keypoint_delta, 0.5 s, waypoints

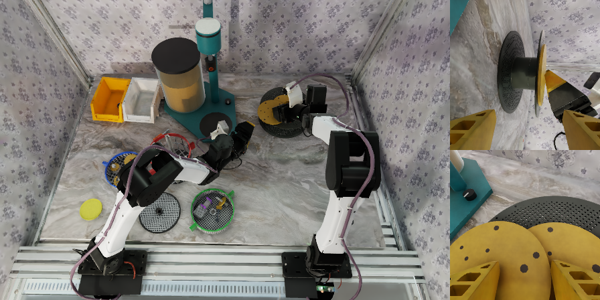R 195 792 613, -45 57 69, 87 8 49, 43. L 75 806 514, 62 20 76, 15 -98 14, 56. Camera 877, -1 88 48, 100 2 0

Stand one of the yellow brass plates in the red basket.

R500500500496500498504500502 L512510517492463500507475513
